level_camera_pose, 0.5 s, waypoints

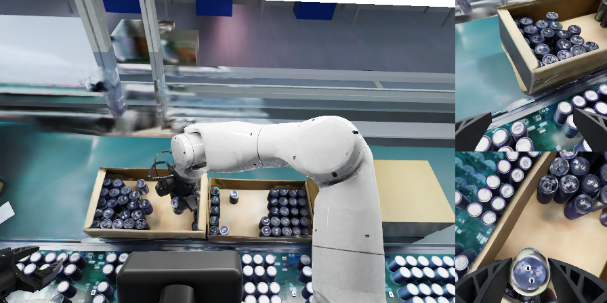R -124 693 439, -29 96 -1, -52 -15 84, 35. L -456 724 285, 28 60 75, 93 3 -37, 90. Camera 951, 3 73 69, 100 -3 0
R469673360471596499448485584035 L386681321528560575593503463090

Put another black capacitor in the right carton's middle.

R509672378466592519506482598022
